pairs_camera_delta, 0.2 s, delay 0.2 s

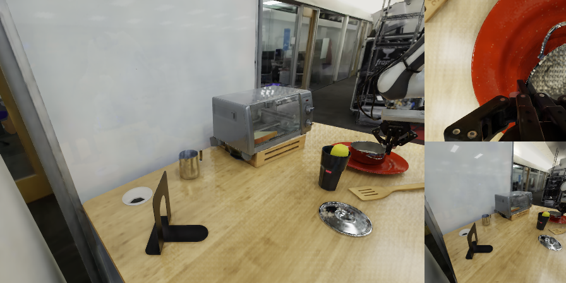R 653 36 765, 7 92 40, -85 -15 51, 4. Camera 419, -3 -91 -41

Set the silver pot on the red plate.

position x=-8 y=+0 z=+4 rotation rx=+0.8 ry=-1.8 rz=+1.8 grip=-4
